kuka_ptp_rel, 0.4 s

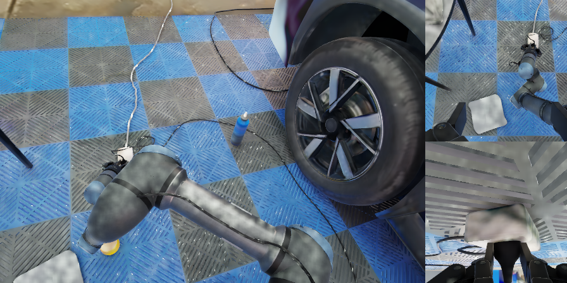R joints -46 -178 -70 5 42 -124, 763 43 51, 74 -33 -59, 42 91 1, 30. L joints -46 -54 -111 -85 71 40, 374 288 753, 45 -2 -89, 0 -100 3, 88. Camera 68 -6 1110, 54 -30 -78, -31 -94 15

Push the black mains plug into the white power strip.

R: PTP_REL {A1 0.01, A2 -0.50, A3 0.54, A4 -0.01, A5 -0.08, A6 0.02}
R: GRIP(0.0)
